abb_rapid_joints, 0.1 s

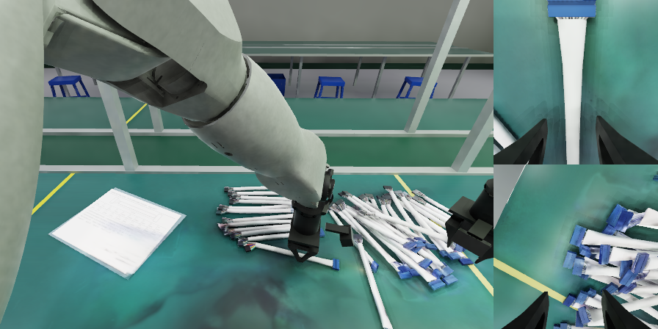R joints 21 -146 5 116 -32 14 43, 468 -382 124, 0 0 -100, 82 57 0, 44. L joints -53 185 33 -92 82 23 38, 544 -79 22, 0 0 -100, -96 29 0, 41. Torso joints -520. Base. Camera 151 58 532, 84 0 -54, 0 -100 0
T_ROB_R: MoveAbsJ [21.0,-146.2,5.3,115.7,-31.8,14.2,43.1], vmax, fine, tool0;
T_ROB_R: g_MoveTo 44.0;
T_ROB_L: MoveAbsJ [-53.3,185.2,33.1,-92.4,81.5,23.1,37.8], vmax, fine, tool0;
T_ROB_L: g_MoveTo 40.6;
Set_torso [-520.0];
Set_base [0.0,0.0,0.0];

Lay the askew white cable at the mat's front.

T_ROB_R: g_MoveTo 43.9;
T_ROB_L: MoveAbsJ [-53.7,185.3,33.0,-92.3,81.5,23.1,37.5], vmax, fine, tool0;
T_ROB_L: g_MoveTo 39.7;
